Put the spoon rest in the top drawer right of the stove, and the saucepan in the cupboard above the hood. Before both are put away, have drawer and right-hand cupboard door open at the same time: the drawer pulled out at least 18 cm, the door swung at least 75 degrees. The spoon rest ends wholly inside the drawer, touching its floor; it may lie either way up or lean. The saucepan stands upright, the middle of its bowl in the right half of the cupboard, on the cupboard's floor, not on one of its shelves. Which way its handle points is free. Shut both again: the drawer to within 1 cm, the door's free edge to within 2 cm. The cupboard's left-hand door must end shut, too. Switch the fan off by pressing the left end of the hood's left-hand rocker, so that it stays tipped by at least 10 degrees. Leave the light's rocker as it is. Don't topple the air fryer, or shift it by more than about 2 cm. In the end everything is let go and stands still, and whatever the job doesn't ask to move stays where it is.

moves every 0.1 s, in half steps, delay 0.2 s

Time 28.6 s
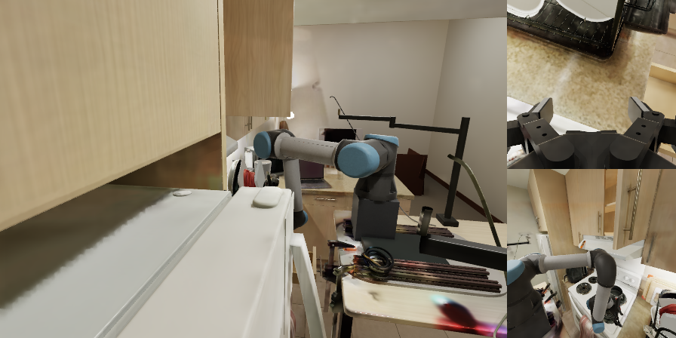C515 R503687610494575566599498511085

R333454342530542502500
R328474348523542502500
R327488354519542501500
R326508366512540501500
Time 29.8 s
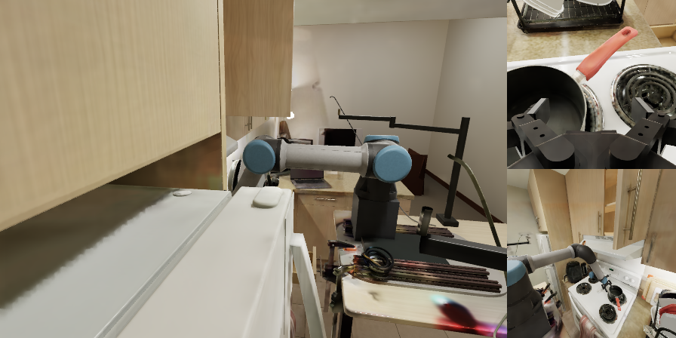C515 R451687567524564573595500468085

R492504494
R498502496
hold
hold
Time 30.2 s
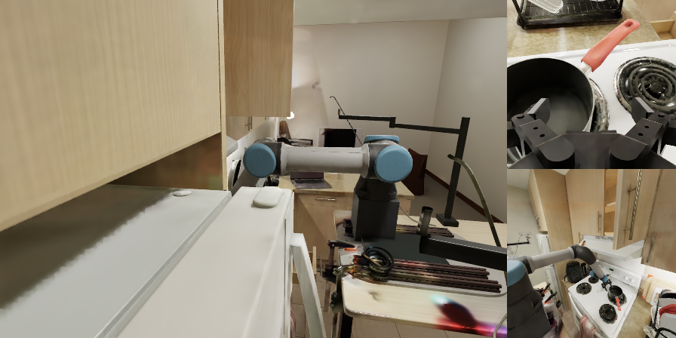C515 R448688565526564572594500465085

hold
hold
hold
R502506504500500500495
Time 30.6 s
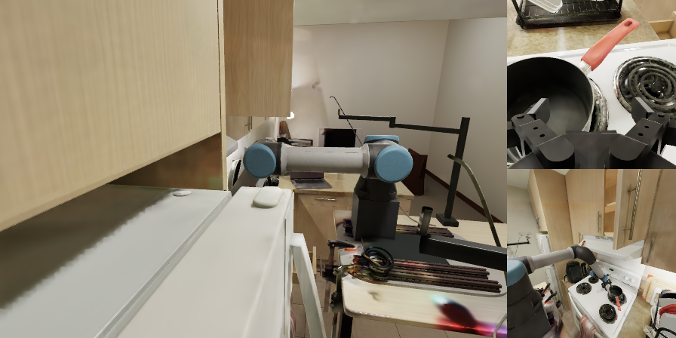C515 R448688565527564572594500465085

R503510507500502500495
R507522515500502500480
R508530523500504500480
R512542531500506500472
R513550539500506500473
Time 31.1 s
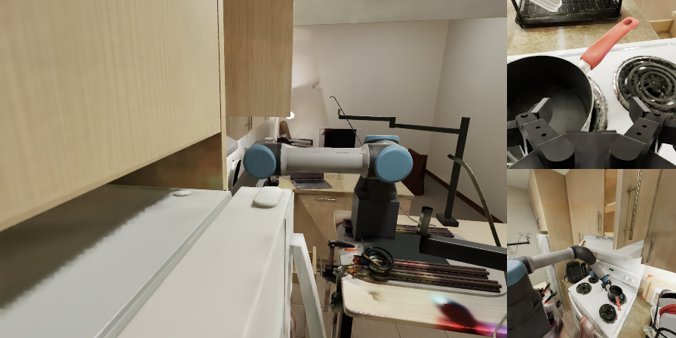C515 R448690565527564572594499465079

R515552541500504500479
R513550539500502500480
R511540533502502501490
R508530526502502501490
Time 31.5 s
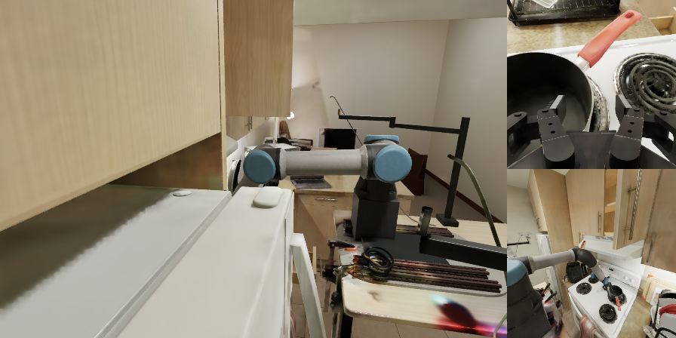C515 R449695568529564571593499463052

R506520519
R504512515
R502508511500500500460
R501504508500500500460
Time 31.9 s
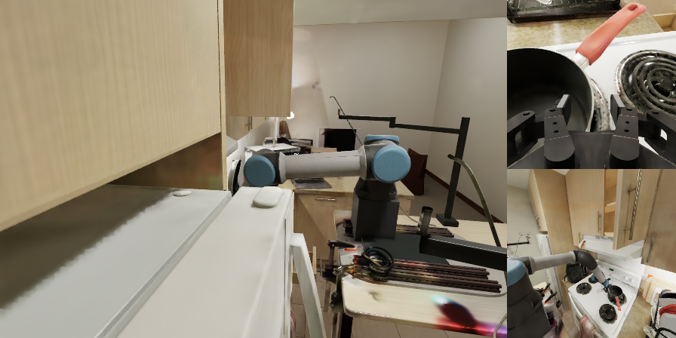C515 R450699571529564571593500463042

R501502508500500500460
R501500508500500500460
R501500508500500500473
R500500507500500500487
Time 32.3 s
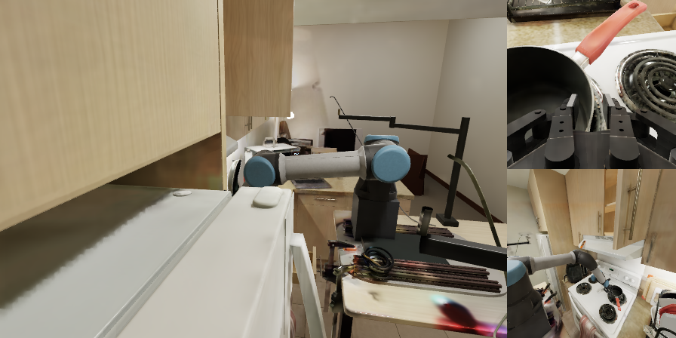C515 R451700571529564571593499463020

R501500506500500500493
R500500503500500500493
R502500501500500500493
hold
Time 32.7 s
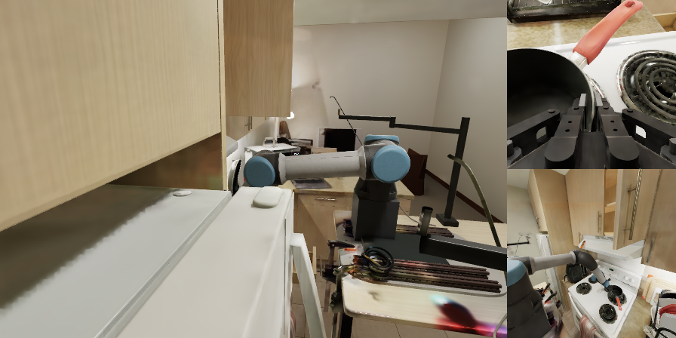C515 R450700572528564571593500463007

R503496500
R503490500
R504474498
R502458497
R501430496
R502408494
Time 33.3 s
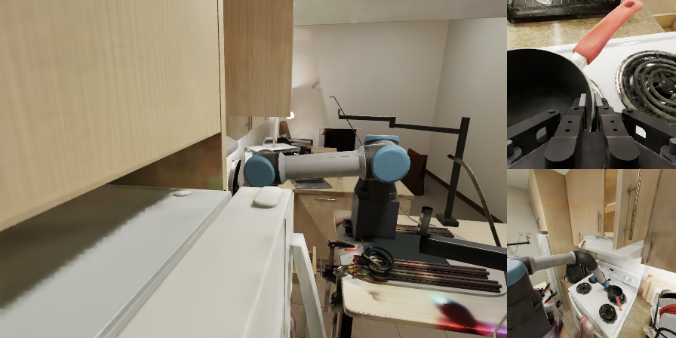C515 R451700572529564571593499463007

R513382485
R525362479500498503494
R549350464501494506494
R568342451501492506494
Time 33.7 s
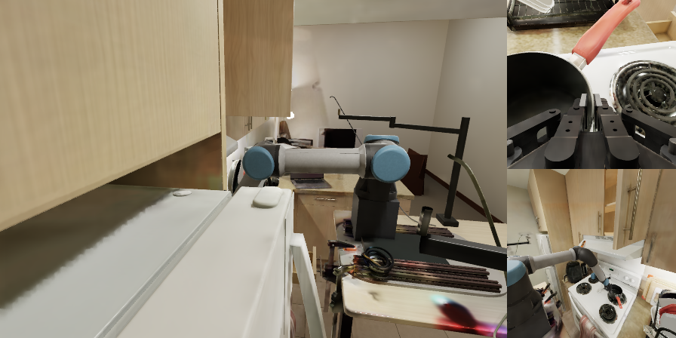C515 R454690571529564571593498463007

R586334439503490507494
R601328430503488507494
R610324424503486507494
R616320421503486507494
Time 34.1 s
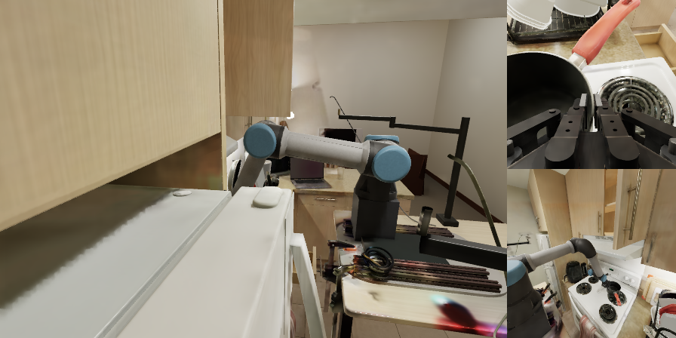C515 R463672566526564572594500466007

R620318419503486507494
R623318419503486507494
R624316422503484507494
R624316425503484507494
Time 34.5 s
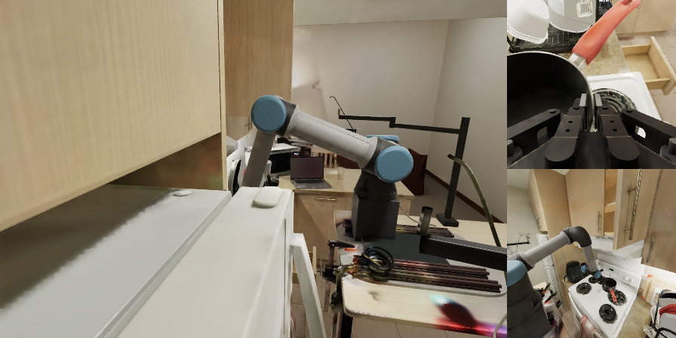C515 R476655558522564573595501470007

R622314431501482506494
R621312435501480506494
R620308441501480506494
R618308447501478506494
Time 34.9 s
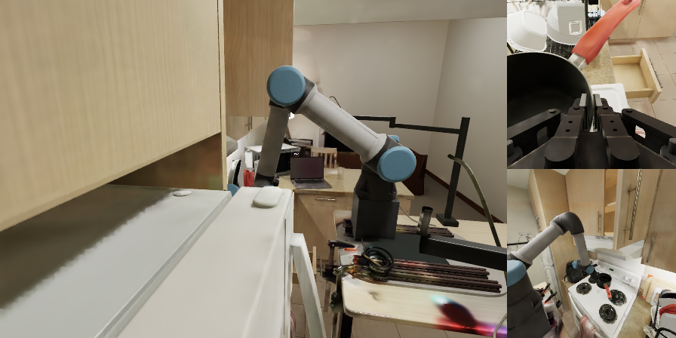C515 R491634549516564575597503476007

R617306454501476506494
R615304460502474504494
R614302466500474503494
R613298471500472503494
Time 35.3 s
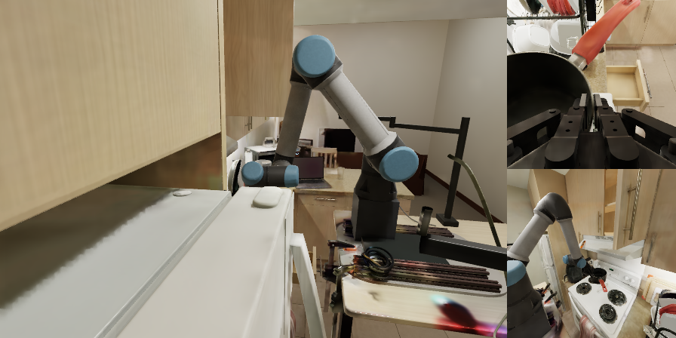C515 R505612543509564576599504485007

R604296476500468503494
R594294479500464503494
R571292485500456503494
R551292488500450503494
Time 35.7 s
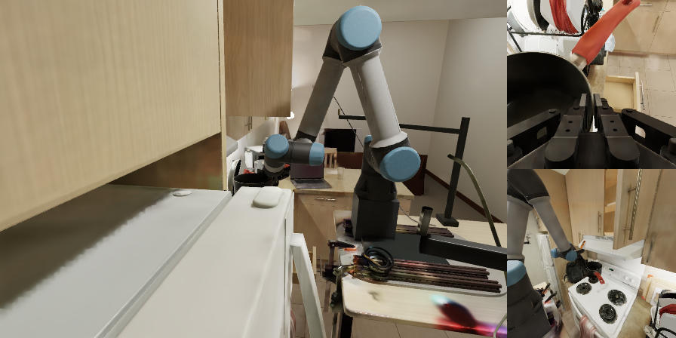C515 R520585540499564576600504498007

R520290492500442503494
R500290497500436503494
R472292504500430503494
R453294510502428501494
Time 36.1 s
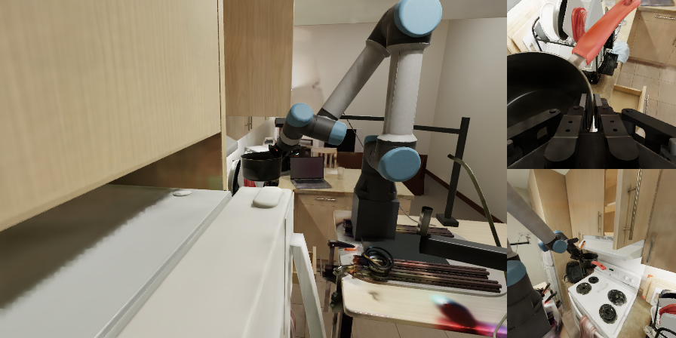C515 R525560539483565574598504519007

R429300523503428502494
R412304533502430504494
R390316549502434504494
R377326561502438504494
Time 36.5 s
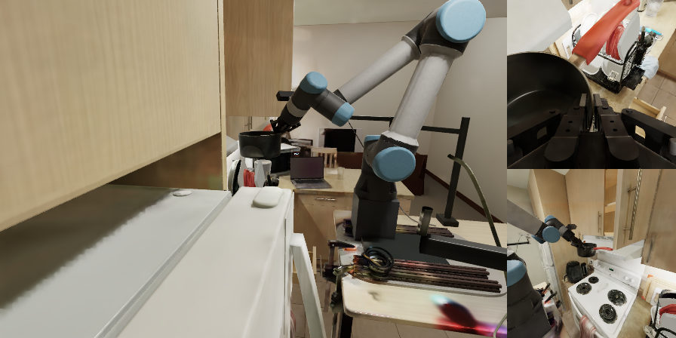C515 R520540540465566567590504544007

R360342577502444504494
R348354587502448504494
R347368592502454504494
R350380591502458504494
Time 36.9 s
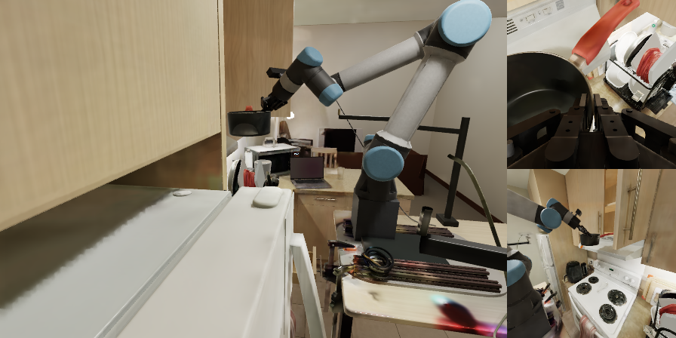C515 R503519548447565554574505567007

R367396581500464503494
R384410571500470503494
R410430553500476503494
R432444539500482503494
